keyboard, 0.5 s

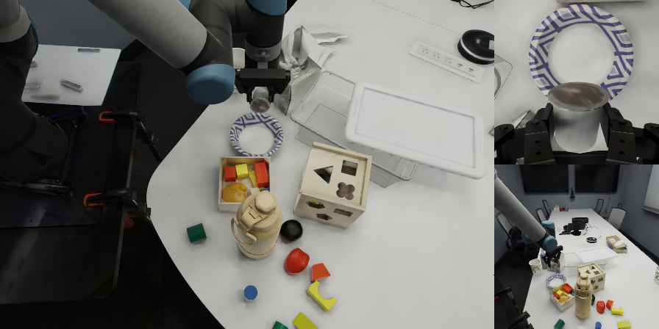R 30 636 509, 0 100 0, -100 0 2, 38. Camera 791, 0 89 45, 100 0 0

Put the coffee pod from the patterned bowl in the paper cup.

> a50 r3 w122 e3 x38
